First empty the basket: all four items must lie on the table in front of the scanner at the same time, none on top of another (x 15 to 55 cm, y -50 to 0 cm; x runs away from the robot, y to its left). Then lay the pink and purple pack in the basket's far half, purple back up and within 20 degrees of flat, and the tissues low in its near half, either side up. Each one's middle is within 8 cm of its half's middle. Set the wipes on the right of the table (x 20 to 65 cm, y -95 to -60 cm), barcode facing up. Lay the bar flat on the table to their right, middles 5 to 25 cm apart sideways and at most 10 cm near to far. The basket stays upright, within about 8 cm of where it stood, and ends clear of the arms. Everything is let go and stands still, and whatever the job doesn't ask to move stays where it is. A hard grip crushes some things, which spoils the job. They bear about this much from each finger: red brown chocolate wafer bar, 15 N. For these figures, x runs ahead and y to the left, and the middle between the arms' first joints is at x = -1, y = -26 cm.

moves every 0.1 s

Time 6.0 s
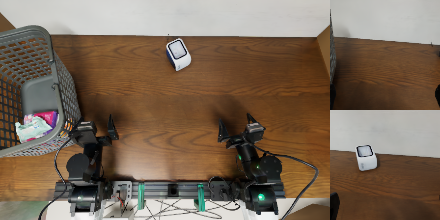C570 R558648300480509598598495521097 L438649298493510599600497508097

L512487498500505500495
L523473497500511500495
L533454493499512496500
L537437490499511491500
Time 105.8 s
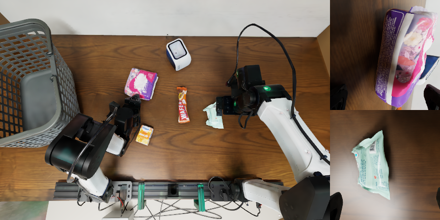C570 R560665311498598520600501503091 L468687327515549586511413548075

L498497490500500500500
L498497490
L499497493
L499497496
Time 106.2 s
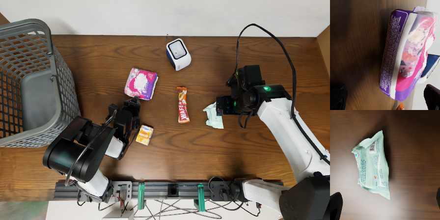C570 R560665311498598520600501503091 L467687325515549586511413548075

L500497498
L500497498
L500497498
L500497498
L500497499
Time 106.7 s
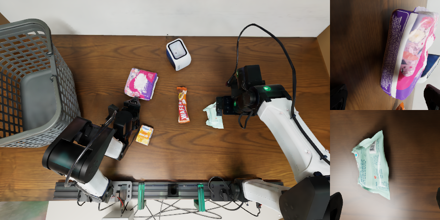C570 R560665311498598520600501503091 L467687324515549586511413548075

L500497500
L501497501
L501497502
L501497502
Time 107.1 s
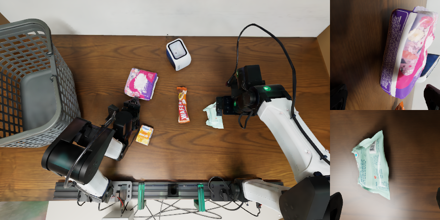C570 R560665311498598520600501503091 L467687324515549586511413548075

L500498502
L500498502
hold
L500499501
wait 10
R494513498498499499500 L499500505500502500500
R488527496496498499500 L497501509500503500500
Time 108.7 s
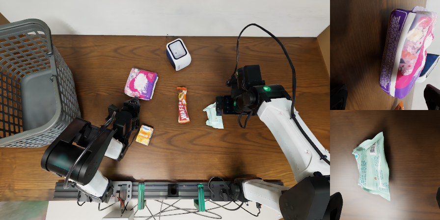C570 R560666312498598521600501503091 L467686324516549586511413548075

R487530494495498499500 L498501510500504500500
R487539490493498499500 L497504510499505500500
R487541492494499499500 L497508509498506501500
R488543491493499499500 L498510509498506501500
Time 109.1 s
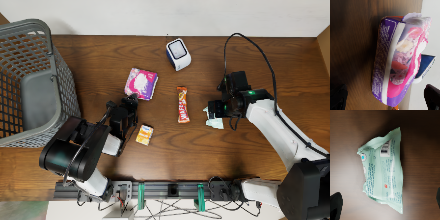C570 R555677311497598518600502507091 L465686328518547586511412546075

R492543493493500499500 L498510510498506501500
R496542496495500499500 L497511511498507501500
R499541498496500499500 L500508515499506501500
R499540496496500499500 L504508518498505501500
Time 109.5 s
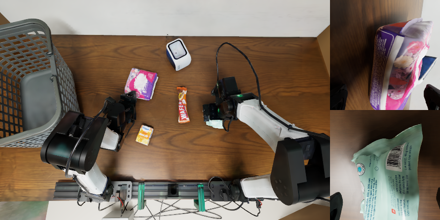C570 R553689312497599517600502507091 L465687332522547585512412546075

R500528494496500499500 L506507512498504501500
R500517492496500499500 L505507513499502501500
R500509494 L504509515
R499507495 L503509512498501501500
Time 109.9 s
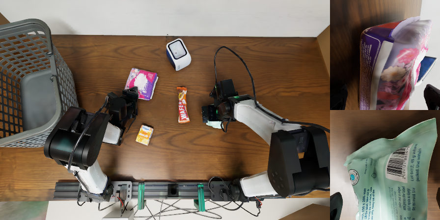C570 R553692312497599515600502507091 L466686337523547585513412545075

R499507495 L504508512498501501500
R499507495 L504509511497501502500
R500507495 L504509512497501501500
R500504496 L503507508
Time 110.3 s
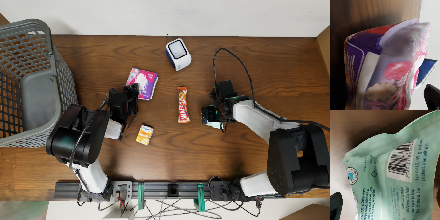C570 R553694311498599514600501507091 L467686341523547585513412546075

R500502498 L503508507
L503509507
L504509509
L504508509
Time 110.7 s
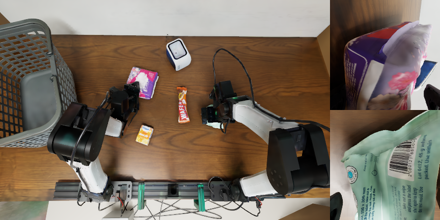C570 R553694311498599513600501507091 L467687343523548585513412546075

L504508508
L504508506
L503508503
L503508501
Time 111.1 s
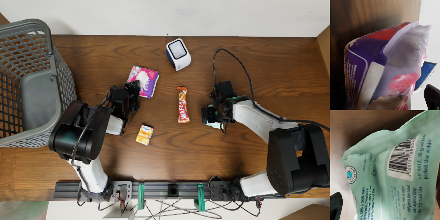C570 R553694311498599513600501507091 L468687345523548585513412546075

L503508501
L503508501
L503508501
L502507500
L502506499
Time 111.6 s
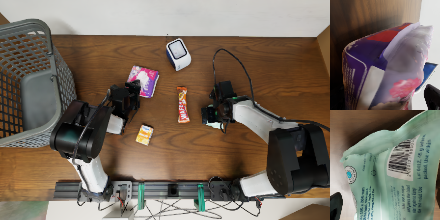C570 R553694311498599513600501507091 L468687345523548585513412546075

L502506498
L501506497
L501506497
L500506497
R500500500500500500495 L500505497499501501495
R500500500500500500495 L500505497499501501495
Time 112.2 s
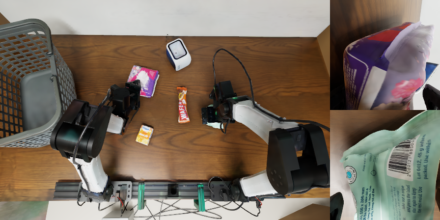C570 R553694311498599513600501507088 L468688346523548585513412546072

R500500500500500500490 L500505497499500501490
R500500501500500500490 L500503497499500501490
R500500500500500500490 L500502498499500500490
R500500500500500500490 L500500498500500500490
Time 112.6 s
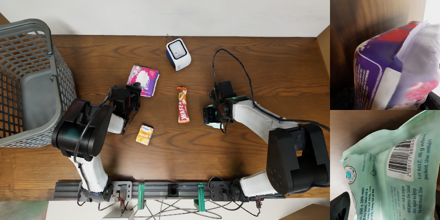C570 R553694311498599513600501507074 L468689345523549584514413547057

R500499501500500500490 L499498499500500500490
R500499501500500500490 L499497500501500500490
R500499501500500500490 L499496500501500500490
R500499501500500500490 L499496500501500500490
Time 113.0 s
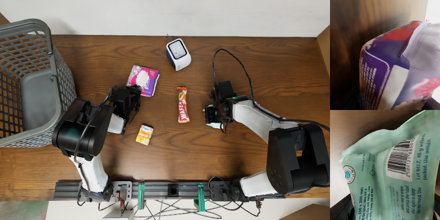C570 R553694311498599513600501507061 L468690345523550583515413548046

R500499501500500500490 L499496500501500500490
R500499501500500500490 L499496501501500500490
R500499501500500500490 L499496501501500500490
R500499501500500500495 L499496501501500500490
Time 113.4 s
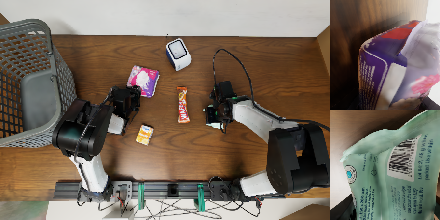C570 R553694311498599513600501507058 L468690344523550583515414548043

R500499501500500500495 L500496501501500499495
R500499501500500500495 L500496501501500499495
R500499501500500500505 L500496501501500499495
L500496501501500500505
L500496501
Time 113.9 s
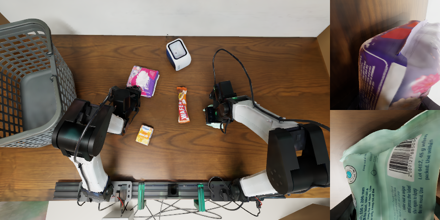C570 R553694310498599513600501507058 L468690344523550583515413548042

R500499502 L500496501
R500499502 L500497501
hold
hold
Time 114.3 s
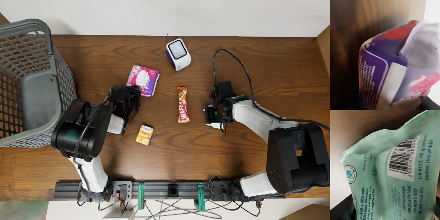C570 R553694311498599513600501507058 L468689345523550584515413547042

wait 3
R501483501 L500482501
R501467501 L500465501
R515452507503500500500 L491444505503503506500
R527441515507501501500 L483434508504506512500
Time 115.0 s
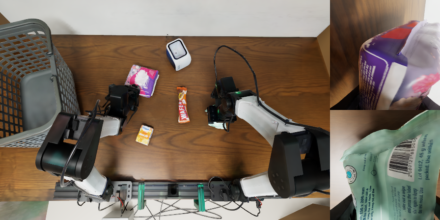C570 R556686309500600507600500506058 L467681341522557579519418553042

R539454518509501502500 L479436511506508515500
R542472516508499502500 L479439514509509516500
R542486509504497501500 L481448511507509516500
R526490506503496501500 L487465510505507512500
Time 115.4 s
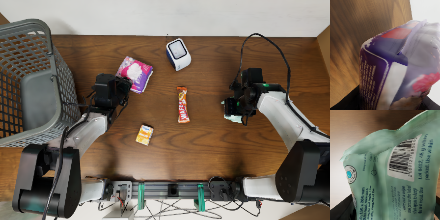C570 R570678313501599511600499502058 L460666341520559578535421551042

R526492507503496502500 L486463510506507512500
R530495508502497502500 L483460508504508513500
R539497508 L478452506504508514500
R527499506501497502500 L484455511507507511500
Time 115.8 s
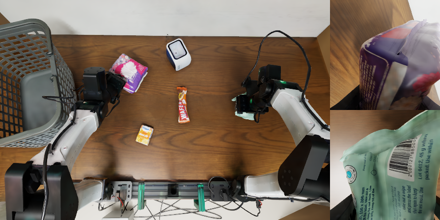C570 R582677315501599513600499501058 L454657340518563575548428550042

R527499505501497502500 L485454511508507512500
R530498507501497503500 L483459507504508513500
R539499508501498502500 L478454506504508515500
R527499506501497502500 L483457510507506512500
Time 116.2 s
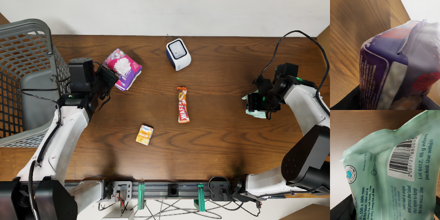C570 R593677317501599512600499500058 L448648339515566573560435546042

R525506505501497502500 L482455510507507513500
R527512507502497502500 L480457506504507514500
R534518507501498503500 L474452506504508516500
R524512506502498502500 L482459509506506512500
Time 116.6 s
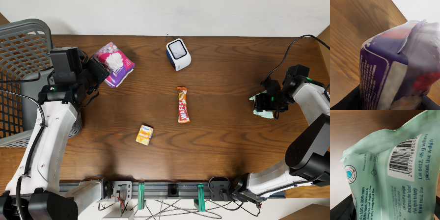C570 R603682318500599510600500500058 L442637339511568572571444542042

R513516505503498502500 L481460508505507512500
R505521506504497502500 L479462504502507514500
R503530502502498502500 L473455505503508516500
R499533493498499504500 L471454508504508517500
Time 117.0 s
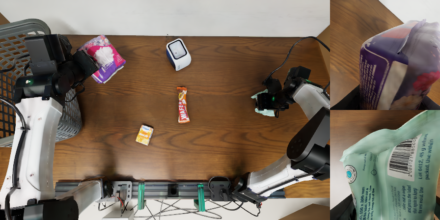C570 R607687322501599515600498502058 L436625337507569572580453537042

R496529490497499504500 L470460507502509518500
R496523491499500504500 L471465507501509518500
R496516492500500503500 L469466507501509519500
R496512491499500503500 L468466506502509519500
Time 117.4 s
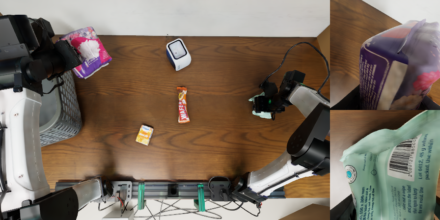C570 R607692322501599514600499502058 L427613335502570571590468530042

R496509492499500504500 L468469506502509518500
R496508492499500503500 L467470505501509519500
R496508493499500503500 L465471505500510520500
R496507493499500503500 L468474506500509518500
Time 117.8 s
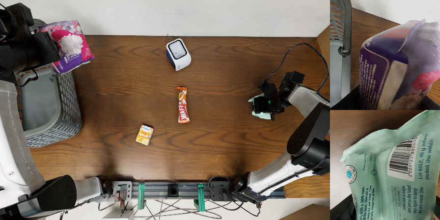C570 R606693321500599513600499502058 L418602334495570571596485522042

R497506494500500503500 L465476506500510519500
R498504496 L463478504500510520500
R498502498 L467483505500509517500
L465486505499510519500
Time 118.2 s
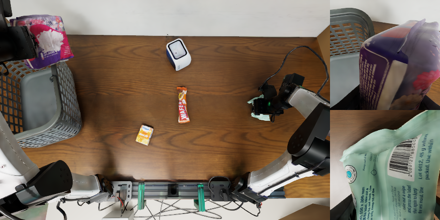C570 R606694320498599514600502502058 L408594333488568572599503513042

L461488505498512521500
L469494506499509516500
L468501507498511517500
L465504507497512518500
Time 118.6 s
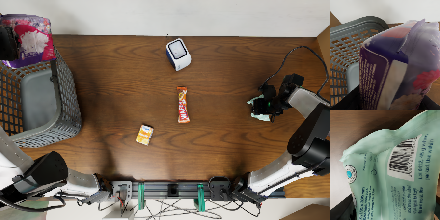C570 R606694320498599514600502502058 L398592332483567572598520504042

L456511509496514521500
L454518511495515523500
L459527513494516522500
L463539512491516520500
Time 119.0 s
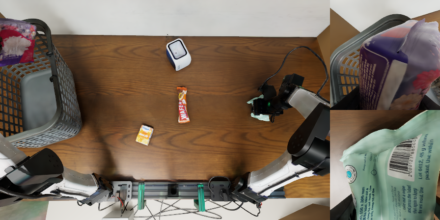C570 R606694320498599514600502502058 L385595333477565573590543491042

L473536510491513514500
L476536509492513513500
L475537512494513514500
L476539510493511512500
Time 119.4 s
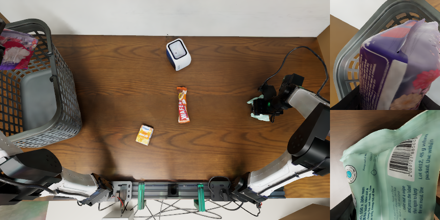C570 R606695319498599514600502502058 L378605336476566571580555476042

L479540508493511512500
L479541510494512513500
L481542508493511512500
L482543507492511512500
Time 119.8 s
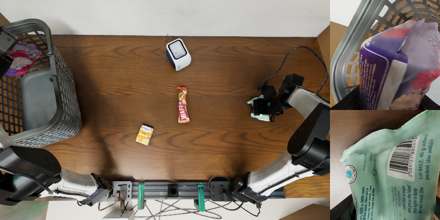C570 R606695319498599514600502502058 L373616339475566571568564464042

L481544509493511512500
L481547509493510512500
L482553509491511511500
L482557509490511511500
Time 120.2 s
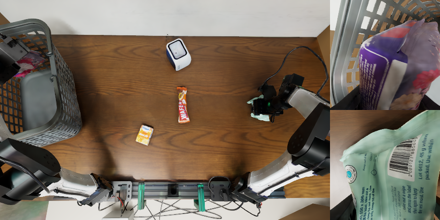C570 R606695319498599514600502502058 L370626342474565572552572454042

L482557509490510511500
L483558508491510511500
L484558507491510511500
L484559506490510510500
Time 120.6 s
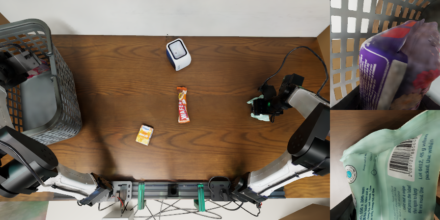C570 R606695319498599514600502502058 L367638344474565572538575446042

L487547503491506507500
L489544503493503504500
L490539503496502503500
L491540504496501501500
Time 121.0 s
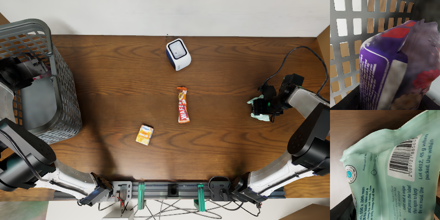C570 R606695319498599514600502502058 L365647346473566571527575440042

L493542503495500499500
L493536502496500499500
L494532502497499499500
L495529502497499499500
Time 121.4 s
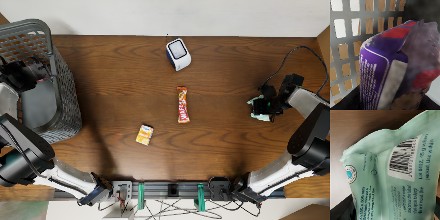C570 R606695319498599514600502502058 L364653347474566570525575439042

L495529502497498498500
L496530502497498497500
L496530502497498497500
L497530502497499497500
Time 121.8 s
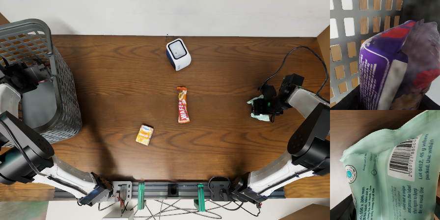C570 R606695319498599514600502502058 L364656348473566570525575439042

L497528502497499497500
L497524501497499498500
L498522501497499498500
L498520501498499498500
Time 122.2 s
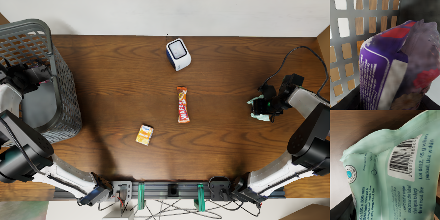C570 R606695319498599514600502502058 L363658348474567570525575438042

L497520501498498498500
L498520500497498497500
L499518499497498497500
L499510499
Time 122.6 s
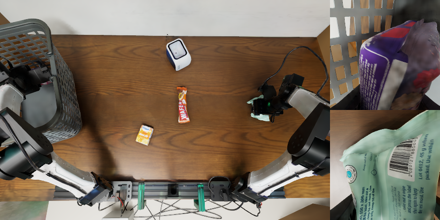C570 R606695319498599514600502502058 L363662348474568569526573437042

L499506499
L499505499
L500505499
L500504500
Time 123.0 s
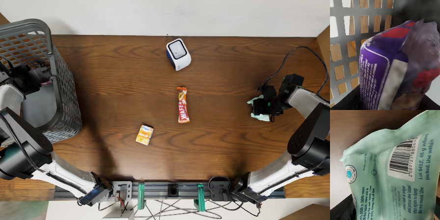C570 R606695319498599514600502502058 L363662348474568568526573437042

L500504499
L500504499
L500504500
L500503500
L500503500
L500503500
L500503500
L500502500
L500502500
R501499500500500500527 L500502500500500500540
